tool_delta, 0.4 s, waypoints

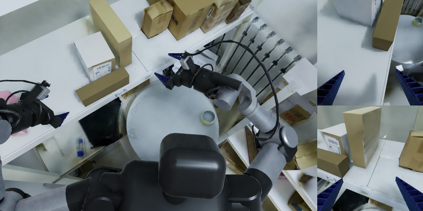R 33 803 479, -83 19 52, 53 1 85, 103. L -366 806 302, 32 76 56, 79 11 -60, 102. Camera 1416, 2 94 35, 100 -2 0

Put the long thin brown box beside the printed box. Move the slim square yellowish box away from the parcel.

R602457570474496511500 L527520532480497522501
